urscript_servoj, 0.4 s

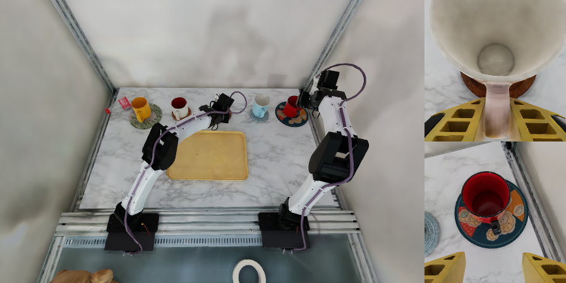R joints -15 105 93 -38 0 0, 477 -446 192, 60 -19 -78, -29 -96 1, 45. L joints -40 140 119 -30 -20 -22, 505 -56 76, 66 -13 -74, -19 -98 0, 14. Camera -109 -6 852, 50 -1 -86, -1 -100 1
servoj([-0.2659, 1.8405, 1.6295, -0.6709, 0.0038, -0.0033]) # right
rq_move(132) # right
servoj([-0.6992, 2.4441, 2.0716, -0.5173, -0.3558, -0.3904]) # left
rq_move(217) # left

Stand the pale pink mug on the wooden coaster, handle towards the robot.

rq_move(128) # right
servoj([-0.6901, 2.4727, 2.0595, -0.5519, -0.2729, -0.3679]) # left
rq_move(128) # left
